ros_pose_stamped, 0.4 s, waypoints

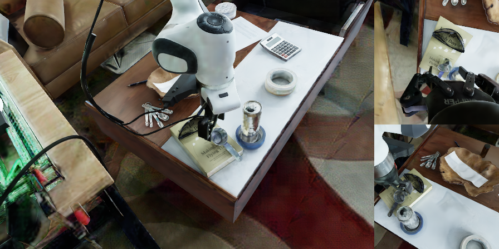R 463 -252 109, -1 3 -100, 94 34 0, 82. Camera 158 -594 721, 33 53 -78, 76 -64 -11
pose: {position: {x: 0.4632, y: -0.2520, z: 0.1085}, orientation: {x: -0.576, y: -0.818, z: -0.007, w: 0.013}}
gripper: {position: 0.0817}

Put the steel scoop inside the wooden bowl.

pose: {position: {x: 0.4706, y: -0.2584, z: 0.0599}, orientation: {x: -0.583, y: -0.812, z: 0.001, w: 0.000}}
gripper: {position: 0.0821}
